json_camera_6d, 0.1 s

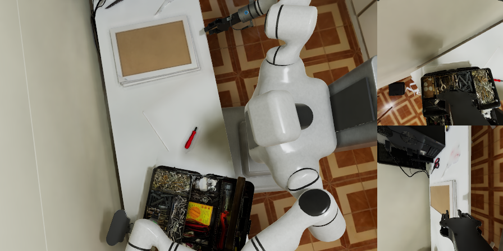R 86 -386 1286, -83 26 49, 52 2 86, 36. L -116 328 1083, 0 16 99, 31 -94 15, 3. Camera 1301, 0 -15 -99
{"right": {"position": [0.086, -0.386, 1.286], "rotation": [-0.209, -0.967, 0.147, 0.515, 0.019, 0.857], "gripper": 0.036}, "left": {"position": [-0.116, 0.328, 1.083], "rotation": [-0.952, -0.303, 0.047, 0.306, -0.940, 0.149], "gripper": 0.003}}

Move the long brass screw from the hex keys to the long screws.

{"right": {"position": [0.086, -0.386, 1.286], "rotation": [-0.211, -0.966, 0.147, 0.515, 0.019, 0.857], "gripper": 0.037}, "left": {"position": [-0.118, 0.329, 1.093], "rotation": [-0.956, -0.291, 0.046, 0.295, -0.943, 0.151], "gripper": 0.000}}
